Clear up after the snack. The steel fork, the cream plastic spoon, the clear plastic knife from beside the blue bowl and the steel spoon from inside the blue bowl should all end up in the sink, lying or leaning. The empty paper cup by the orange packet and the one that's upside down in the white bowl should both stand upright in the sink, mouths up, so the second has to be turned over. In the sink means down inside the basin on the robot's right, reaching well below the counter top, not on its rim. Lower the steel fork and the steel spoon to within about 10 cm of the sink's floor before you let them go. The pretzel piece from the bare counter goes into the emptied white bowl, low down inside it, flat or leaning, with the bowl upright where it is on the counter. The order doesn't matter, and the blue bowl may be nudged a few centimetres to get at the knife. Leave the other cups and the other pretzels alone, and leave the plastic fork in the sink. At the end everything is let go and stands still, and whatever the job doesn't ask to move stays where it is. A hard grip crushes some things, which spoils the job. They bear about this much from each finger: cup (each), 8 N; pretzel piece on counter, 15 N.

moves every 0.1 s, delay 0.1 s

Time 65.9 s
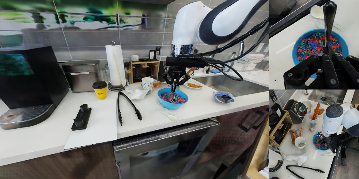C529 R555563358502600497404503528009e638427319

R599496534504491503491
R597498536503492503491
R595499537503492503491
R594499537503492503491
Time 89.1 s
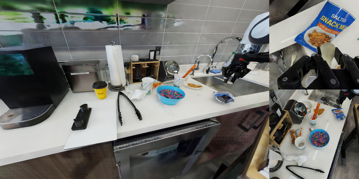C529 R654565386498600500402498520035e667419303

R562550561500506498490
R557562562500503498490
R554570564500502497490
R552576564
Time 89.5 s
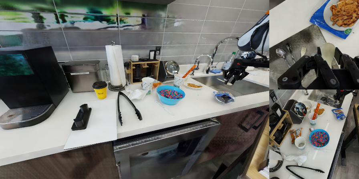C529 R671576401497600500404498526035e665424326

R550579564
R546581559
R543581554
R539582541
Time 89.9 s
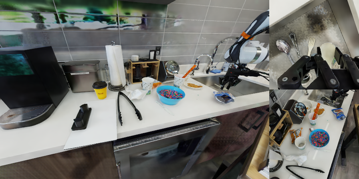C529 R686596416499600499404500527035e667439352

R536582531
R530577521
R526571515
R519554512503499499490
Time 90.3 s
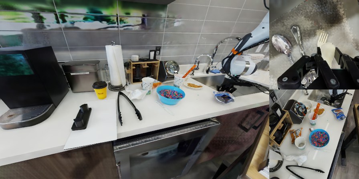C529 R696619422499600497404500527035e674457367

R514539512503499499490
R508521512504499499490
R504509512504500499490
R502501510504500499520
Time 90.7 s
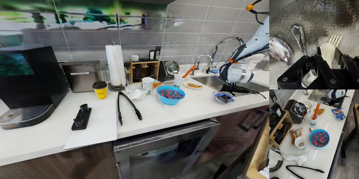C529 R700631423499600497404500526035e679468373

R501497508503500499520
R502497506503500499520
R502497505503500499513
R502498504
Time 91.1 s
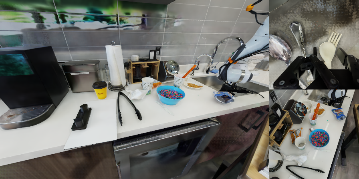C529 R700631424499600498404499526053e679469373

R502498504
R502498504
R501498503
hold
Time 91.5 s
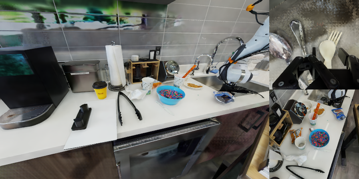C529 R700631425499600500404499527055e679469373

hold
R500500497
R500500497
R500500497
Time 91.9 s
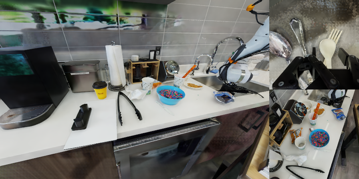C529 R700631426500600501404500526055e680469373

hold
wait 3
R497490500
R494481499
R486457497
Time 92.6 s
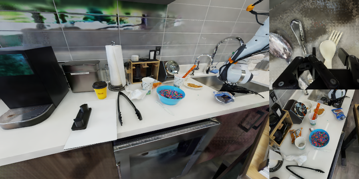C529 R700631425500600501404500526055e679468372

R479435494
R469418487499498500479
R461408480497498500479
R455406471497496500482
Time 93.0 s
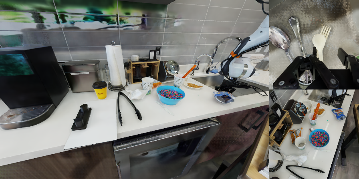C529 R695617426500600503403499524047e676458367

R452407465497495500492
R450411460497494499500
R450415458496493499500
R448422455497493499500
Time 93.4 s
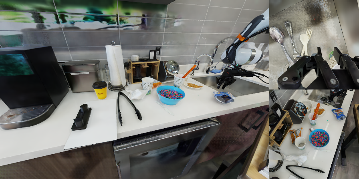C529 R681593421499600503401499516034e667438351

R446429454497493499500
R444440450498492499500
R441448448498492499500
R438460445498492499500
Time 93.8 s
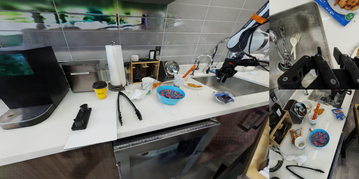C529 R664574411499600501400499506034e663426330

R434469443499492499500
R430477441499492499500
R428483440499491499500
R428486440499491499500
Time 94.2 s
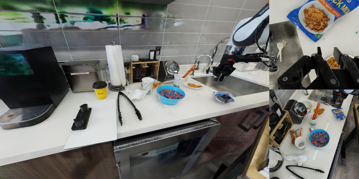C529 R644567396499600501400499495034e662421314

R429487441499491498500
R429487442499492499500
R428487443499492499500
R427488445499492499500
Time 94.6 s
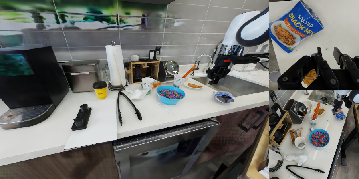C529 R621565380499600501402499482034e661419305

R426490447499492499500
R423493451499493499500
R421496455499493499500
R416499462498493499500
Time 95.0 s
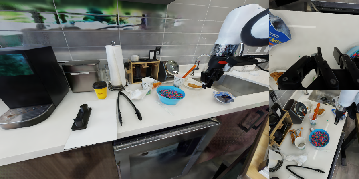C529 R600563364499600502404499470034e659419300

R412504467498493498500
R409510472497493498500
R407515476497493497500
R415517481497494497500
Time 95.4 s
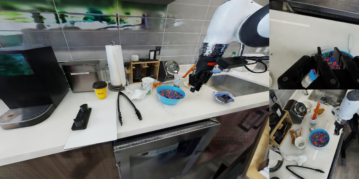C529 R576562353497600503408498460034e652421304

R422517485497495497500
R441515491497497496500
R456511495498498496500
R473507499499500496500
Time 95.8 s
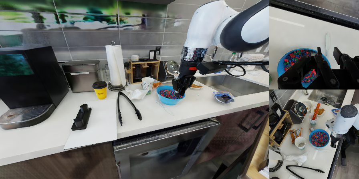C529 R555566347497600500412497453034e641424314

R485504501500501496500
R492502502501502497500
R496501502501503497500
R497500501501503497500
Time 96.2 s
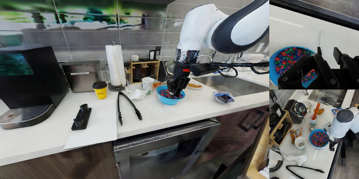C529 R551567347497600499412497452034e637427317

R497500501501503497500
R497500501501502497500
R498501502
R499501502
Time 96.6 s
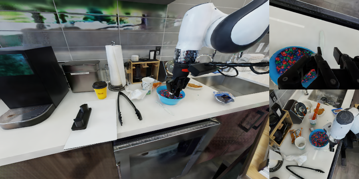C529 R550567347499600500412499453034e636427317

R500501503
R501501502
hold
hold
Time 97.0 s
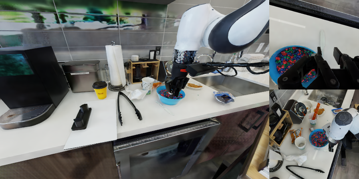C529 R550567347500600500411500454034e635427318

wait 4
R501507498
R502515496
R503536492500498500500
R502554488
R501561489
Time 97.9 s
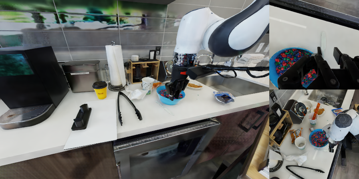C529 R551573346502600501412502452034e632430320

R499560492
R498545496
R495531499
R493516500500500503500
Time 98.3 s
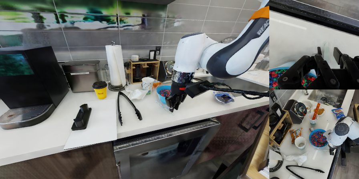C529 R553589344503600500412502452034e625435326

R492507501500500503500
R493502500
R494500500
R494500500
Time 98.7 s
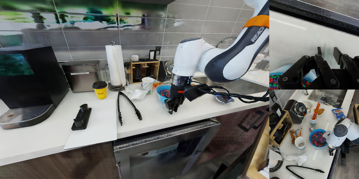C529 R552590344502600500413502452034e623437327

R495501500
R496501499
R498501499
hold
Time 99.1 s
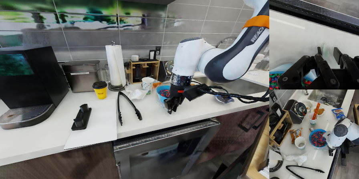C529 R551590344500600500413500452034e623437327

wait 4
R500501500
R500502500
R500503500
R500504500
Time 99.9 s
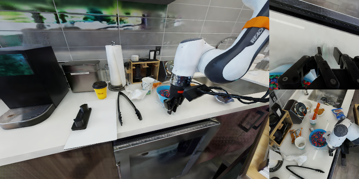C529 R551591344500600500412500452034e623437327

R500505500
R500505500
R499505500
R499505500
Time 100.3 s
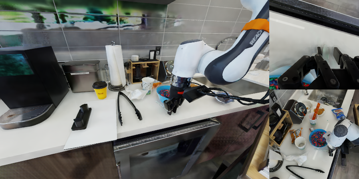C529 R551592344500600500412500452034e622438328

R499504501
R499504501
R498504501
R498505501
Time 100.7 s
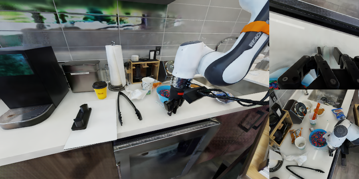C529 R551593344500600500412500452034e621438328

R500500500
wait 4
R500499500
hold
hold
R500499500500500500466
